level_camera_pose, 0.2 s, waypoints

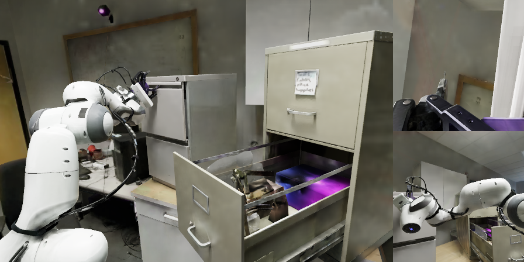R -229 -1 1259, 56 -56 61, 39 83 41, 83. Camera 674, -1 23 97, 100 4 0
R443500565556444561539583541083

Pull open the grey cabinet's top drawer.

R431497553555443560539582542083
